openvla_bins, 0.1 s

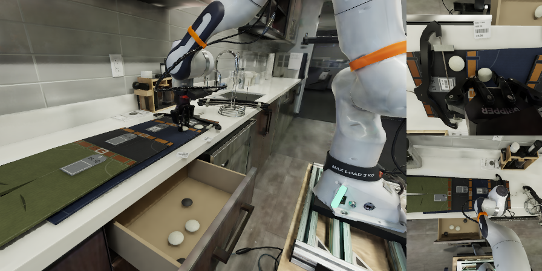R -86 -35 867, -2 93 38, -52 32 -79, 43. Camera 523, 3 -93 -37

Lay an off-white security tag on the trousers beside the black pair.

128 128 128 128 128 128 165
